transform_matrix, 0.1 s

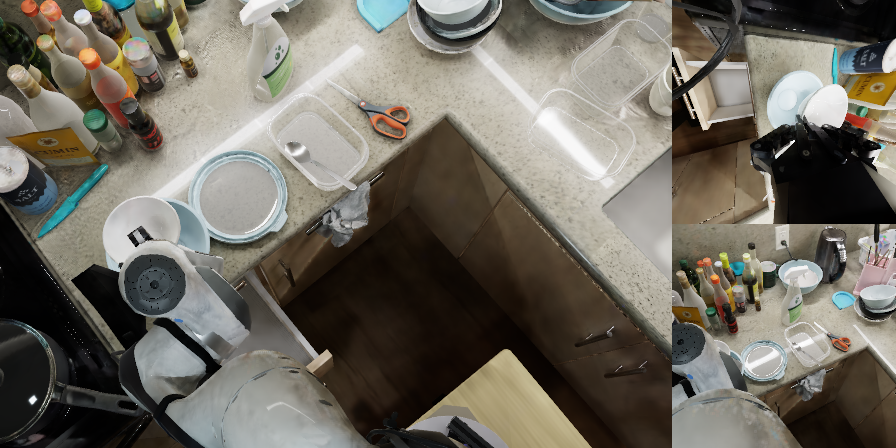R 596 46 171, 37 0 -93, 93 -1 37, 4. Camera 221 -22 1258, 22 -17 -96, -62 -78 0
matrix: 0.011 0.927 0.374 0.596 1.000 -0.011 -0.003 0.046 0.002 0.374 -0.927 0.171; gripper: 0.004

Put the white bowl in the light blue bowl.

matrix: 0.010 0.927 0.375 0.594 1.000 -0.010 -0.003 0.045 0.001 0.375 -0.927 0.146; gripper: 0.000
